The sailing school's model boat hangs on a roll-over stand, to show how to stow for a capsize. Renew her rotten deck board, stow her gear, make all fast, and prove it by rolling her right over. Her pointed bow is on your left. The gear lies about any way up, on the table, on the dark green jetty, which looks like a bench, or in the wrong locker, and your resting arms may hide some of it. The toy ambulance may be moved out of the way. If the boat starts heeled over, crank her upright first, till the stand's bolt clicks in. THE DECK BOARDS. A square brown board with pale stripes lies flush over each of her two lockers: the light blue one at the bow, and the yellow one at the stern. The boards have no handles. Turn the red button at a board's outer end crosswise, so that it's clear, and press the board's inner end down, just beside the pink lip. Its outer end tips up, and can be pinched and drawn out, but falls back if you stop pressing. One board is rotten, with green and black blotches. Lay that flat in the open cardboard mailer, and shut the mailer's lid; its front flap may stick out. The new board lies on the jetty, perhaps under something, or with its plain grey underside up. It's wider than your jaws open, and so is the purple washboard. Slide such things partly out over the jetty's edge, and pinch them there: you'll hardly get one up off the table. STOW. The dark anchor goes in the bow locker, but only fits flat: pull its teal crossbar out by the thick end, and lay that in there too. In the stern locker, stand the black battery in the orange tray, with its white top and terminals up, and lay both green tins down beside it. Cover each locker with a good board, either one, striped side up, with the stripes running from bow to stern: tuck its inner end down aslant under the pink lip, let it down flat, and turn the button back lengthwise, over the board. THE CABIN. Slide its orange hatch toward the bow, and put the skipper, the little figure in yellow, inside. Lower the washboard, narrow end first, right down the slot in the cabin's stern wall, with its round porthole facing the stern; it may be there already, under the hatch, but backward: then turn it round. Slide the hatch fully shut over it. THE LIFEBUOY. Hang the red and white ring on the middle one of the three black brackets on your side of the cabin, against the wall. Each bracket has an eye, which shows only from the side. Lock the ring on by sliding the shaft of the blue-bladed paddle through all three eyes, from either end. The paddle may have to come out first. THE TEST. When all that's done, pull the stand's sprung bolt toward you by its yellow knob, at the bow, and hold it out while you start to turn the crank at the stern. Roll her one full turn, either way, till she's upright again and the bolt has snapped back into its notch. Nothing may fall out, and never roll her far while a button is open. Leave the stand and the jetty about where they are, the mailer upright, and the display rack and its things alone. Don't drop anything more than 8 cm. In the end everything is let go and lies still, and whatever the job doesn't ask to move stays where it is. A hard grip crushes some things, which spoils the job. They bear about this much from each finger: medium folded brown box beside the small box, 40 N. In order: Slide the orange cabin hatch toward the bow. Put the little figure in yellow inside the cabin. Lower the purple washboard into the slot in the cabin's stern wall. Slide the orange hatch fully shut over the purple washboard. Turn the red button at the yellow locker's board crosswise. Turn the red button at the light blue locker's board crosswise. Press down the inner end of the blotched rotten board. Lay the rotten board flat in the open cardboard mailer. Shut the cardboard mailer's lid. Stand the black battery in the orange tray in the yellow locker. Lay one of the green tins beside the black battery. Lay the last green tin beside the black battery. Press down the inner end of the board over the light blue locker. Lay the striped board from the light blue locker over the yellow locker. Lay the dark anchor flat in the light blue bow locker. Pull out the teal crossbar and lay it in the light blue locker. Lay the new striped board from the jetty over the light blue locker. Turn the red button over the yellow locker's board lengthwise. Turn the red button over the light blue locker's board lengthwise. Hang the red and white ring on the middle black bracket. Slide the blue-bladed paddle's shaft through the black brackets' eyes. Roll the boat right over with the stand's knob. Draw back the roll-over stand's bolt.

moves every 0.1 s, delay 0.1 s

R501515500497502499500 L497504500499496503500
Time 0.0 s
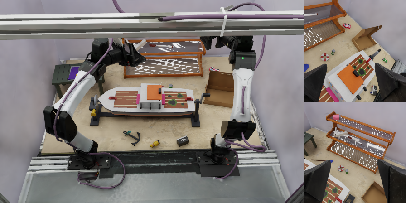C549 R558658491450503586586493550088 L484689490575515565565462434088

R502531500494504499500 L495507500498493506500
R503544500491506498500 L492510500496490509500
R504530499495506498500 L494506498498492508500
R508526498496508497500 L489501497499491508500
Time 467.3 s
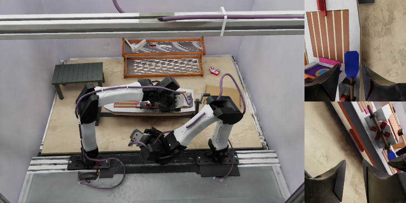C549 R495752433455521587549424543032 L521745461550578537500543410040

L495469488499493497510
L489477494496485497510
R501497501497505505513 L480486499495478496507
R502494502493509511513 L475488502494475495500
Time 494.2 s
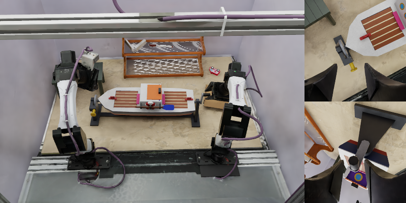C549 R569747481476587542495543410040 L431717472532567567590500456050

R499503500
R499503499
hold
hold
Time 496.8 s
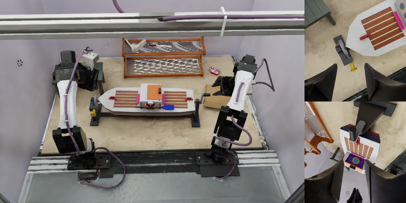C549 R574729472475587542497543410040 L431717472532567567590500456050

hold
hold
hold
hold
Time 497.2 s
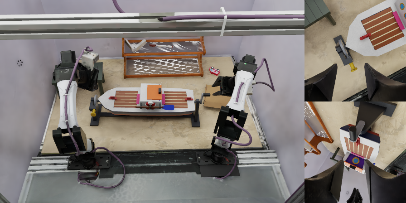C549 R574729472475587542498543410040 L431717472532567567590500456050

hold
hold
hold
hold
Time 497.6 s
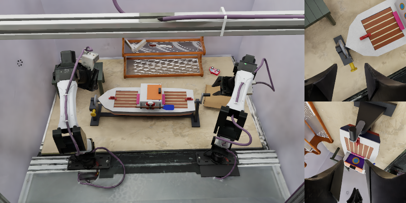C549 R574729472475587542498543410040 L431717472532567567590500456050

hold
hold
hold
hold
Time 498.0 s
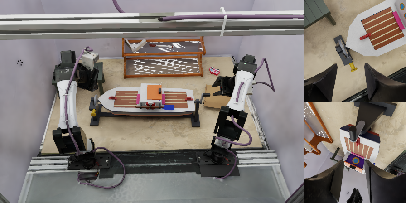C549 R574729472475587542498543410040 L431717472532567567590500456050

done
